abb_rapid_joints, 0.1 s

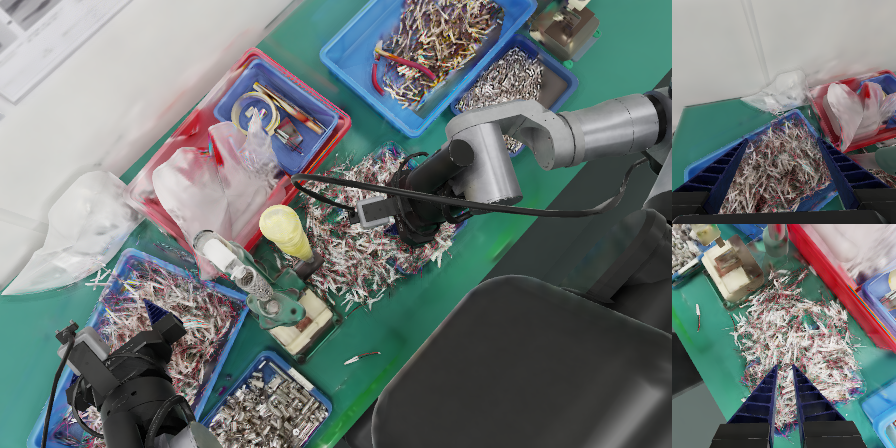R joints -11 -66 30 -136 -54 67 -92, 252 -178 97, 20 37 -91, 85 -52 -2, 23. L joints -7 10 6 -138 14 85 93, 431 220 216, 78 -12 -61, -17 -99 -2, 103. Camera 197 8 1007, 13 -14 -98, -74 -67 0
T_ROB_R: MoveAbsJ [-11.1,-66.1,29.8,-136.3,-54.0,67.4,-92.3], vmax, fine, tool0;
T_ROB_R: g_MoveTo 22.6;
T_ROB_L: MoveAbsJ [-6.9,9.5,6.3,-138.0,14.3,84.6,93.2], vmax, fine, tool0;
T_ROB_L: g_MoveTo 103.4;

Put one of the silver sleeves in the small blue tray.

T_ROB_R: MoveAbsJ [-8.4,-66.4,32.4,-139.1,-52.5,64.4,-97.1], vmax, fine, tool0;
T_ROB_R: g_MoveTo 22.5;
